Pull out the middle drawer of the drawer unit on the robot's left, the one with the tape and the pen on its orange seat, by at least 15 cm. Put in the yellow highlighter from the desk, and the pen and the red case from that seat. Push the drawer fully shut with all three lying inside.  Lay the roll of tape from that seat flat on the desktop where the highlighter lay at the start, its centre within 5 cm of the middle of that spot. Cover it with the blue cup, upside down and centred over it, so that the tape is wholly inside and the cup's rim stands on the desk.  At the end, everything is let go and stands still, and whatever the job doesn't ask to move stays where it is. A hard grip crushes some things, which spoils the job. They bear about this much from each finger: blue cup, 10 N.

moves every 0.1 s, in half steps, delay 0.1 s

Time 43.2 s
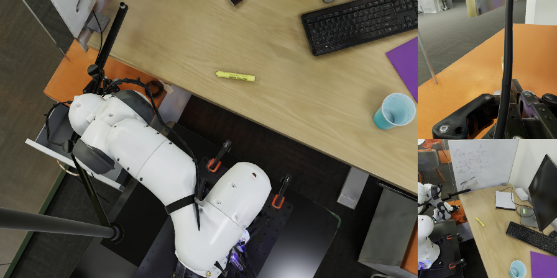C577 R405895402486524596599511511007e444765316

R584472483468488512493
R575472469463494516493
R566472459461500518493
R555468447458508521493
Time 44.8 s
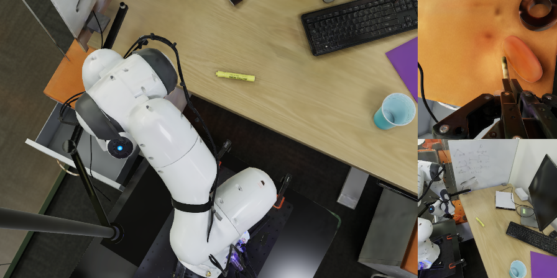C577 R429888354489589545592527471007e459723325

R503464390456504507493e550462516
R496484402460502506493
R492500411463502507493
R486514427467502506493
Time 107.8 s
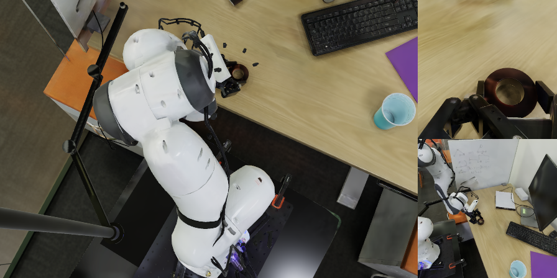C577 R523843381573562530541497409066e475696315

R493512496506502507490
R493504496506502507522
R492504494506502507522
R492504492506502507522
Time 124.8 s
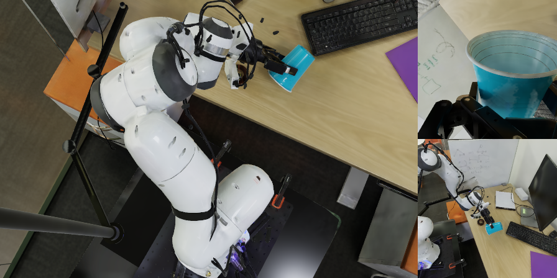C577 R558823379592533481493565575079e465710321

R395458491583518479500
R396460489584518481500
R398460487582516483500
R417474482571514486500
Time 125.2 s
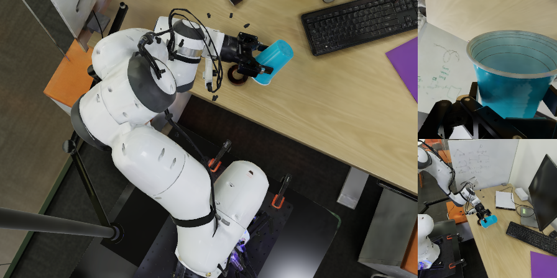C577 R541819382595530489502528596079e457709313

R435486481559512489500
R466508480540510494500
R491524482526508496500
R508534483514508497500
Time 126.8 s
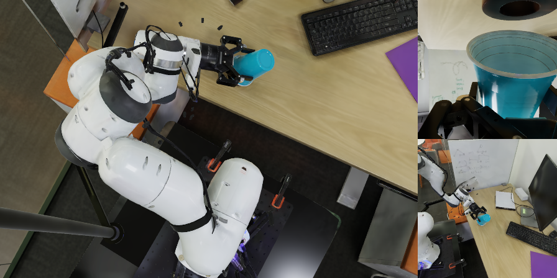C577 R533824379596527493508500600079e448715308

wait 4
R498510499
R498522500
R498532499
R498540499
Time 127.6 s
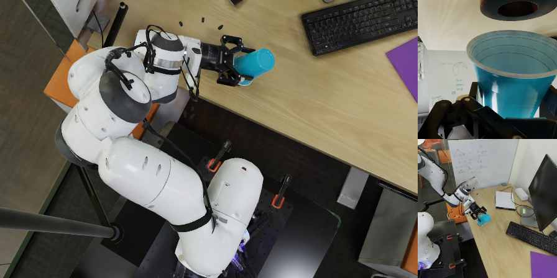C577 R533825380596528493508500600079e448716309

R498540499
R498538499
R488534501501502504500
R476532502501502510500
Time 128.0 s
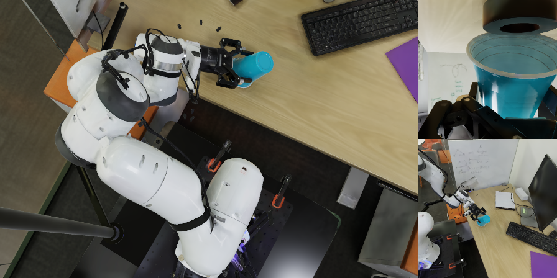C577 R532829379596527493507500600079e447719309

R468530504501502514500
R464530503502500516500
R463534499501502518500
R464538495499502521500
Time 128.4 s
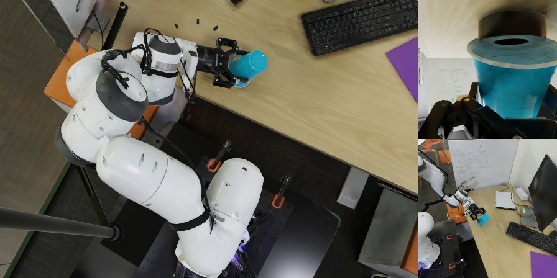C577 R528831381595531494506499600080e447719310

R471534493498502517500
R483526490498502515500
R489518488497502511500
R493514487498504509500
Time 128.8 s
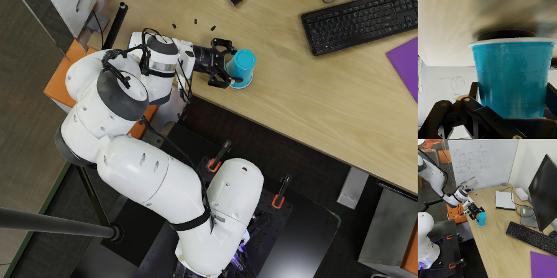C577 R526834382593535495506499600080e447719310

R493510487498504509500
R493510487498504507500
R493508489498502507500
R496504491
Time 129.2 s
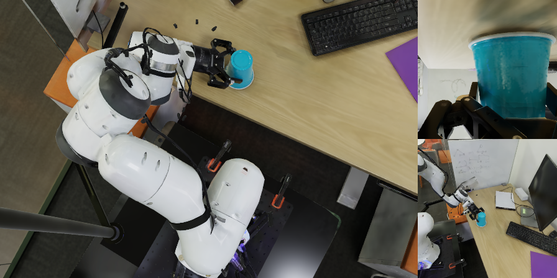C577 R525835381592538494507499600079e448718310

R498504490
R500502492
R500502492
R500502494
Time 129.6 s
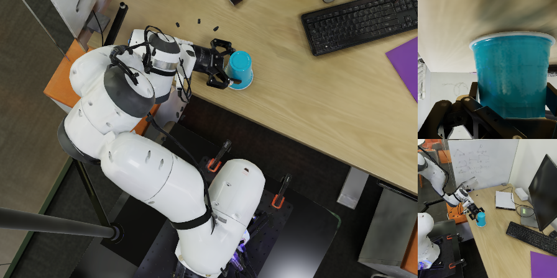C577 R524835380591540493508500600080e449716311

R503500495
hold
hold
hold
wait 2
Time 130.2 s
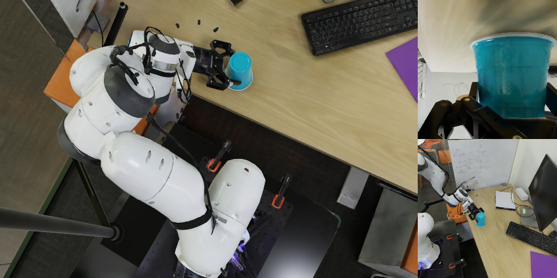C577 R524836380592540493508501600080e449716311

hold
hold
R501498504
R501498506
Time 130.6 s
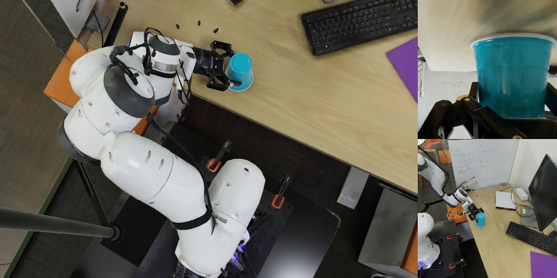C577 R525836379592539493507501600080e449716311

R501498506
R501498506
R501498506502500500509
R501498506502500500509
R501498506502500500507
R501496504
R501496504
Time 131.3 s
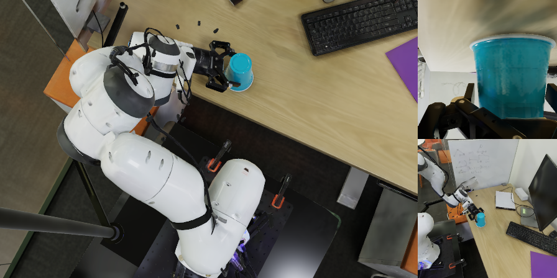C577 R525836380592539493507501600088e449716310

R501496504
R501496504
R501496504
R501498504
hold
R490490502
R480480503503502503500
R468464502
R457448501
R445428495
R438414493496506501500
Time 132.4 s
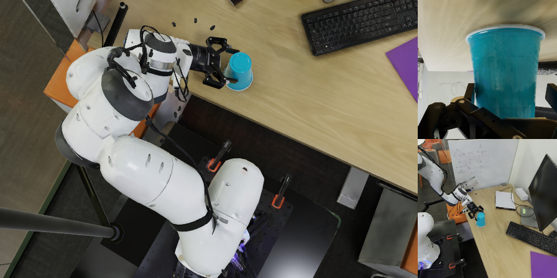C577 R520831382592540495506498600088e449713308

R438414491496506501500
R442420492495504503500
R456434490493504504500
R468448489490504502500
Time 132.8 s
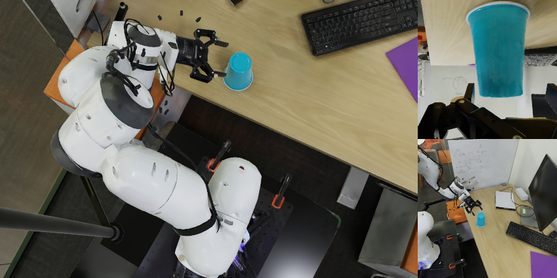C577 R512820382592540496506496600088e451707303

R483464488490504502500
R491478490490504501500
R495484489492502500500
R496488491492502500500
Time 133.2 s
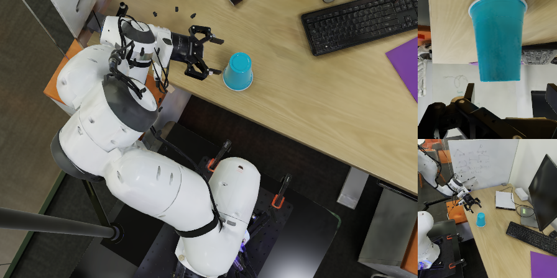C577 R510817382591541495507497600088e452704301

R496488491492502500500
R496488491492502500500
R496490493494502500500
R494494493
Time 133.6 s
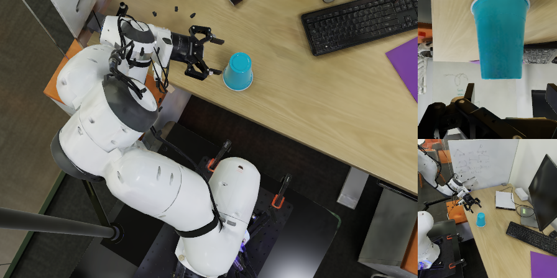C577 R510816382592540494507499600088e452704301

R495498495
R497502497
R497504497
R499506496
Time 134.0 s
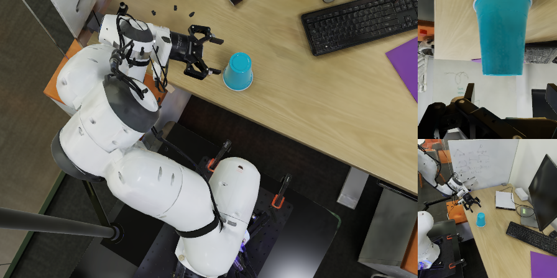C577 R510815381592540493507500600088e452703301

R499506496
R500504498
R500504498
hold
hold
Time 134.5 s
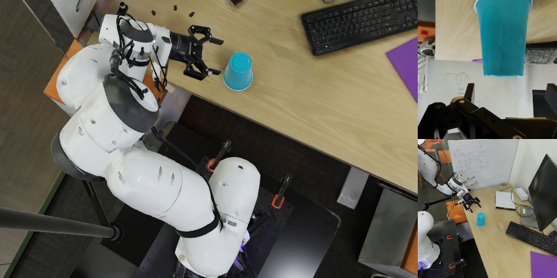C577 R509815381591540493508500600088e452703301

hold
hold
hold
hold
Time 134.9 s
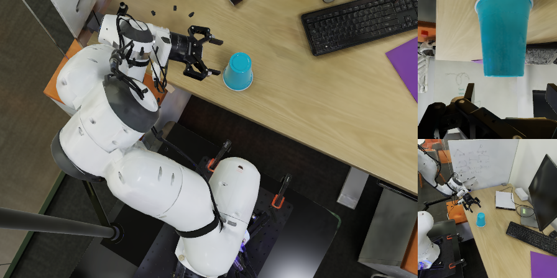C577 R509815381591540493508500600088e452703301

hold
hold
hold
hold
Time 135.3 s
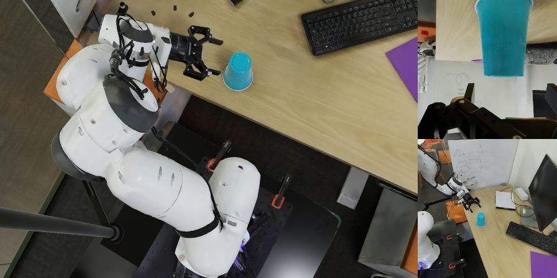C577 R509815381591540493508500600088e452703301

hold
hold
hold
hold
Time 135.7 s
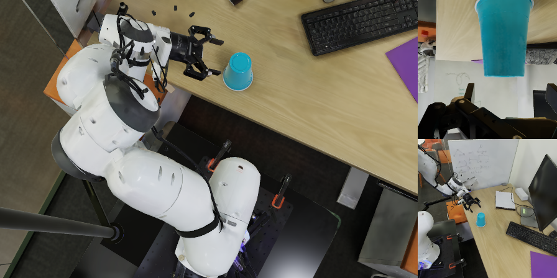C577 R509815381591540493508500600088e452703301

done
